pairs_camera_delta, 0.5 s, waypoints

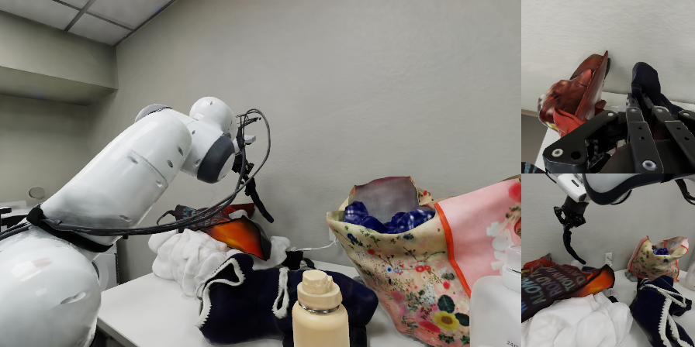R -73 12 1185, 23 66 71, 90 13 -41, 9. Camera 437, -6 -100 -2

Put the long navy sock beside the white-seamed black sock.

position x=-12 y=+89 z=+67 rotation rx=+3.2 ry=-5.8 rz=-4.2 grip=-9
